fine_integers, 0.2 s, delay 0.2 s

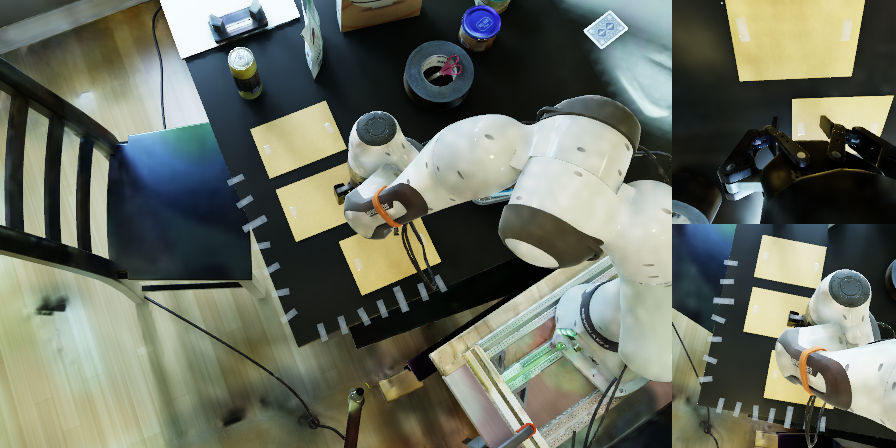R 476 226 24, -2 4 -100, 18 98 4, 74. Camera 152 485 1383, 22 -12 -97, -54 -84 -1
47644,22576,2413,-2790,-31081,-640,7400

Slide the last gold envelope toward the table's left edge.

34847,18921,4152,-2631,-31313,-961,7405
